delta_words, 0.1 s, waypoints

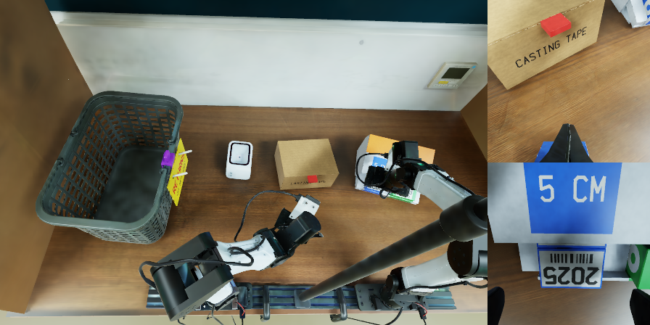R 495 843 464, 11 92 39, 96 0 -27, 89. L 209 824 344, 42 56 72, 87 0 -50, 0. Camera 940, 3 84 54, 100 -4 0

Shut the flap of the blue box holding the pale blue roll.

R down 1 away 1 tipaway 0 open 1 L left 4 down 17 near 5 tipaway 0
